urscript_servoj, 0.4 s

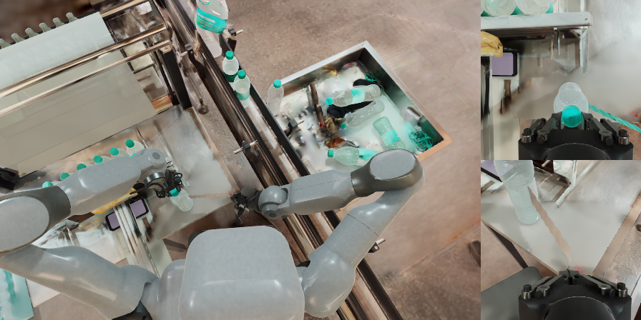R joints 49 46 -110 135 101 -17 25, 322 -17 91, 26 46 -85, 87 -49 0, 2. L joints 89 65 -48 -122 154 17 -43, 333 186 203, 0 0 -100, 44 -90 0, 30. Camera 66 -44 1214, 35 -2 -94, -8 -100 -1
servoj([0.8536, 0.7944, -1.9239, 2.3500, 1.7644, -0.3025, 0.4374]) # right
rq_move(248) # right
servoj([1.5517, 1.1289, -0.8296, -2.1364, 2.6792, 0.2967, -0.7536]) # left
rq_move(170) # left

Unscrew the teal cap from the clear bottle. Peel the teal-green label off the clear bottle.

servoj([0.8851, 0.7331, -1.9692, 2.3629, 1.7134, -0.3169, 0.3979]) # right
rq_move(255) # right
servoj([1.5416, 1.1619, -0.8078, -2.1345, 2.6693, 0.3085, -0.7271]) # left
rq_move(204) # left
